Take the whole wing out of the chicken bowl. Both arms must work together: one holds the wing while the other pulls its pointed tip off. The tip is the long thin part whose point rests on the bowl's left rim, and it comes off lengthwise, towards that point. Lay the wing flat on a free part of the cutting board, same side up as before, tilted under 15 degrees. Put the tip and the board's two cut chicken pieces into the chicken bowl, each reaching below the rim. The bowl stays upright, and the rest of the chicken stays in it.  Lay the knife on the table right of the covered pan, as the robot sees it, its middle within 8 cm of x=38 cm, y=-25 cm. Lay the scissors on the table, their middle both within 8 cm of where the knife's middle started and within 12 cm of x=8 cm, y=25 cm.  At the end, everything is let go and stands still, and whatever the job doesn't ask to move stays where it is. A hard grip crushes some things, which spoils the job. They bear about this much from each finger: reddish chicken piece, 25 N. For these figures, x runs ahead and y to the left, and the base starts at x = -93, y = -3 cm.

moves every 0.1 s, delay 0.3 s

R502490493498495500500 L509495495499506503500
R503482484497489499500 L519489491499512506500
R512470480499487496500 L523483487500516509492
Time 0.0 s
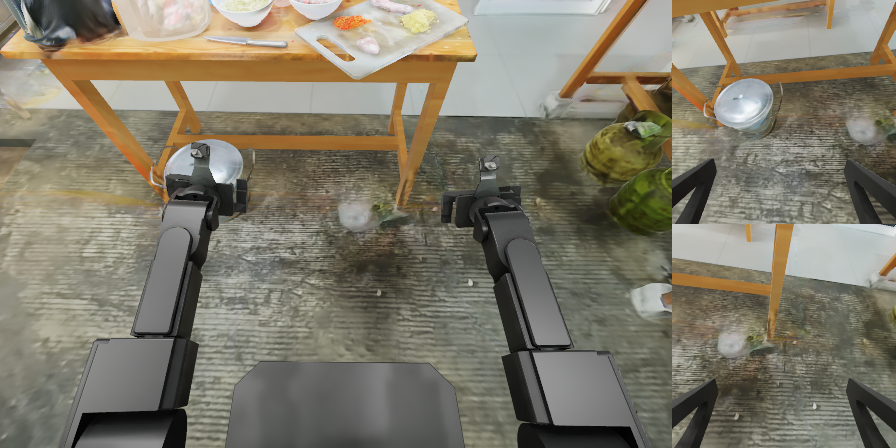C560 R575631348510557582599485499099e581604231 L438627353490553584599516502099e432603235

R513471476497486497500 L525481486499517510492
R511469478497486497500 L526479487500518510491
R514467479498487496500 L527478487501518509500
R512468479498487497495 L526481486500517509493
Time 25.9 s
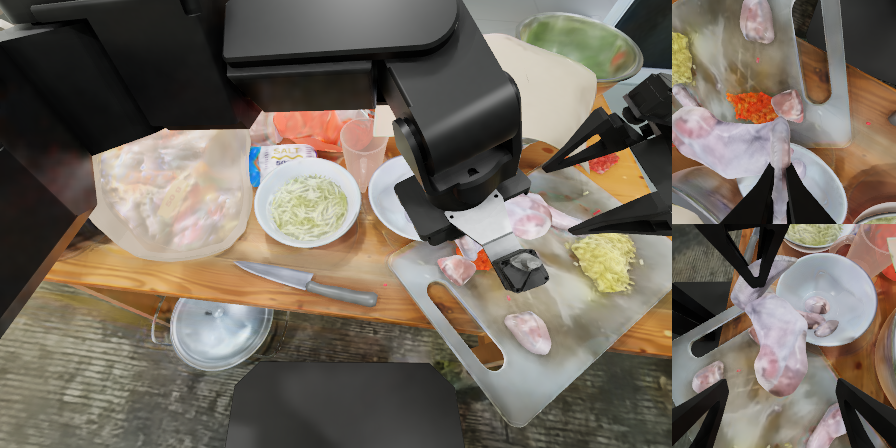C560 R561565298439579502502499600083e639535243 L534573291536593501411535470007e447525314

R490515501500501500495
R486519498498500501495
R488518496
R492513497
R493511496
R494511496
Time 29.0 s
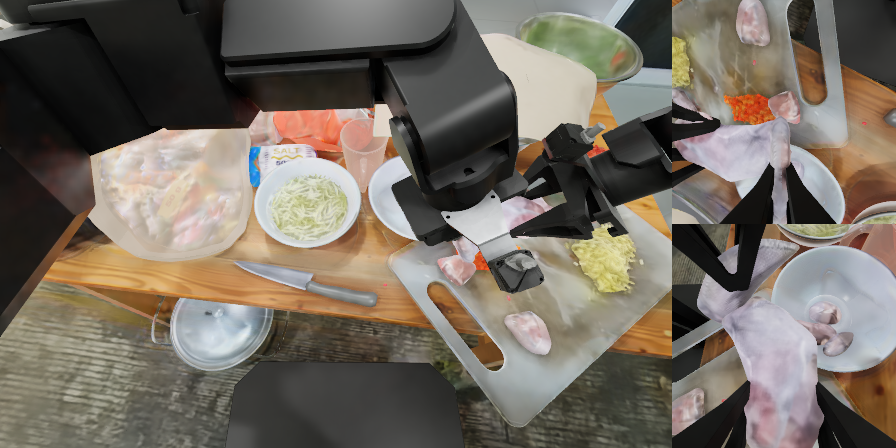C560 R552578298438579502503500600043e635546245 L534573291536593499411534471007e446525314

R501499502 L494501511
R501499502 L493500513
L493499513
L493499513
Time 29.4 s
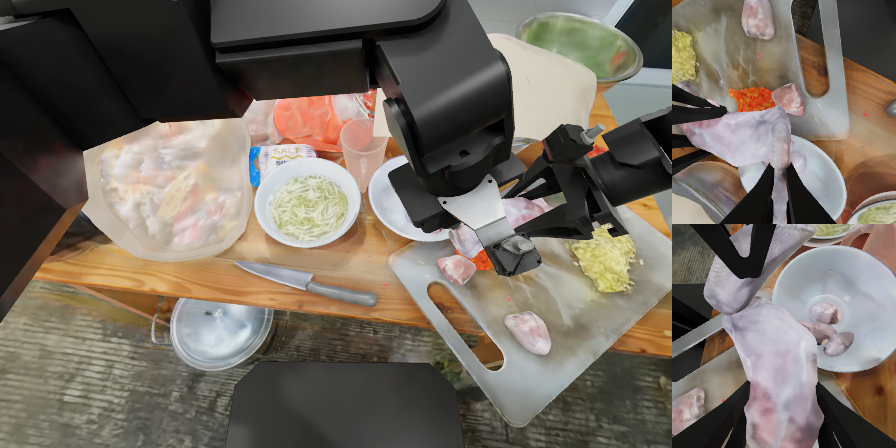C560 R552578298438579502503500600043e635546245 L533571293537593499411535471007e445523314

L495500510
L496501508
L496502505
L496502505
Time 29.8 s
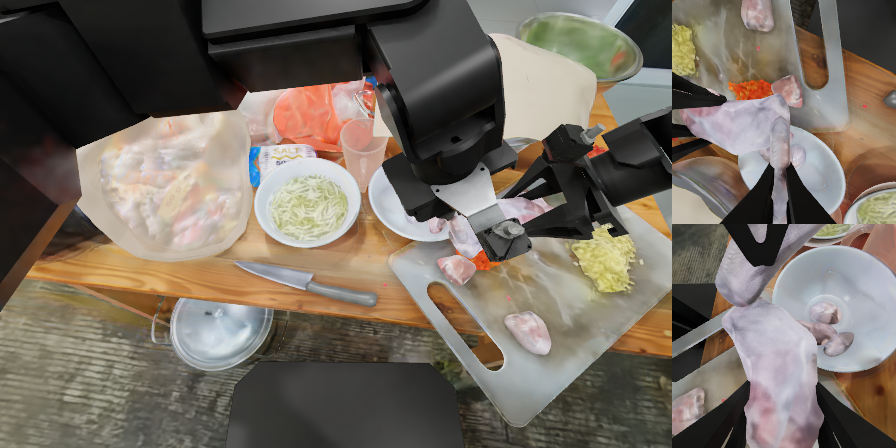C560 R552578298438579502503500600043e635546245 L532570296537593500411535471007e443523313

L496502505
L496502505
L497502504
L499502503
hold
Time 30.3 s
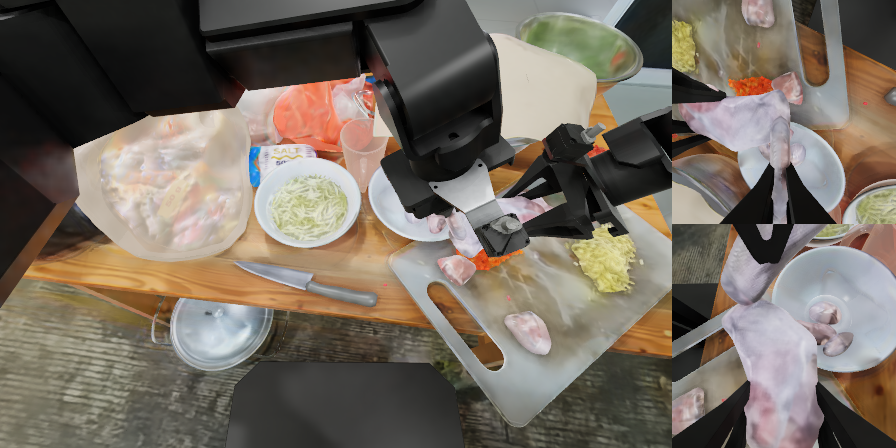C560 R552578298438579502503500600043e635546246 L531570296537593500411535470007e443523313

hold
hold
hold
R505502496500506500490 L494504510499500503493
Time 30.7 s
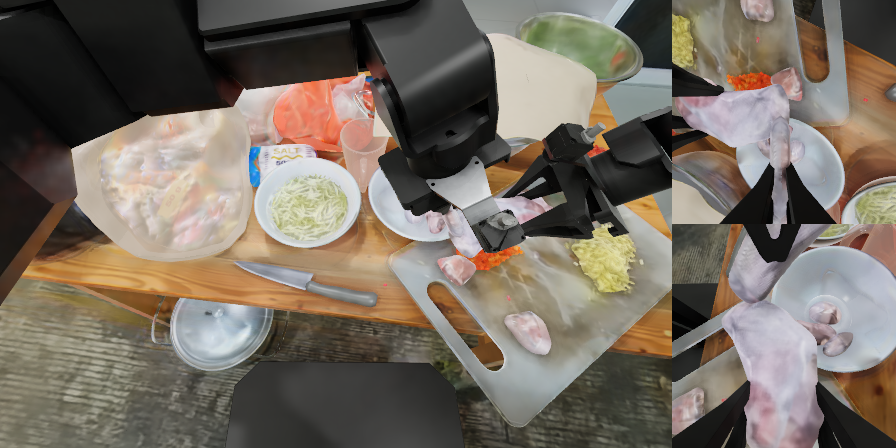C560 R552578299438579502503500600043e635546245 L531570297537593501411535470007e442522313

R510503492500513500490 L489507520497500505493
R516504482500516500490 L487508530497497507493
R515501480501516500490 L486508533496497507493
R515500480501515499490 L488511531496498506493
R513500480502515500490 L491515529496497505493e504500500
R513500480501516500490 L497523517496498503493e505510500
